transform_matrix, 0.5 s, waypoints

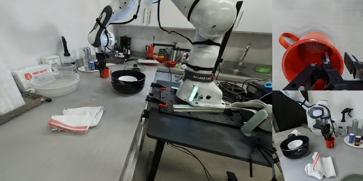R 651 -249 54, 0 -3 -100, -1 100 -3, 32. Camera 176 567 355, 18 -88 -45, -97 -23 7
matrix: -1.000 -0.008 -0.003 0.651 -0.007 1.000 -0.027 -0.249 0.003 -0.027 -1.000 0.054; gripper: 0.032

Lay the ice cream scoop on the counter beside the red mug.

matrix: -0.998 0.011 0.056 0.653 0.009 0.999 -0.033 -0.209 -0.057 -0.032 -0.998 0.153
